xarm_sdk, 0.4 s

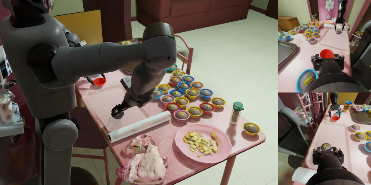R 297 -24 32, -14 59 -80, 97 23 0, 66. L 323 299 24, 28 -71 -64, -93 -36 0, 87. Camera -92 -980 869, 38 73 -57, 89 -46 1
right.set_servo_cartesian([297.1, -23.6, 31.5, 179.8, -37.0, 103.4])
right.set_gripper_position(545)
left.set_servo_cartesian([322.5, 298.6, 23.8, -179.9, -50.0, -68.7])
left.set_gripper_position(715)

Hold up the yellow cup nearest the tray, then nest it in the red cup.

right.set_servo_cartesian([298.0, -23.1, 59.2, 179.7, -37.0, 103.5])
right.set_gripper_position(553)
left.set_servo_cartesian([327.6, 295.1, 65.3, -180.4, -49.7, -66.8])
left.set_gripper_position(717)
